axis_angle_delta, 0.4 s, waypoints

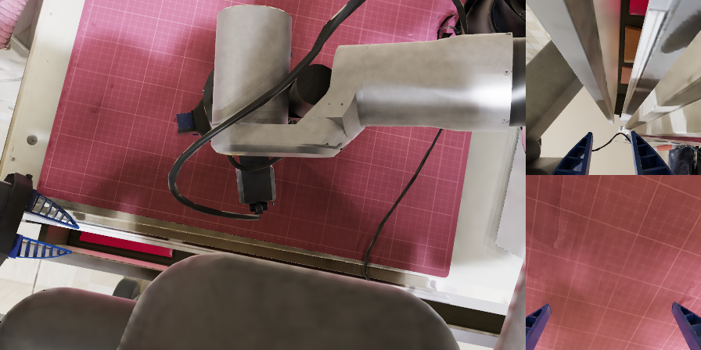R 310 36 68, 7 3 -100, -33 95 0, 101. L 115 246 16, -12 -76 -63, 99 -1 -17, 31. Camera 141 5 840, 14 -1 -99, 19 -98 4

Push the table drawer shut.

right position: 0.0 0.0 0.0; rotation: 0.02 -0.35 -0.94 0.4; gripper: 10.2
left position: -2.4 1.1 -2.3; rotation: -0.01 -0.98 0.20 17.2; gripper: 0.0
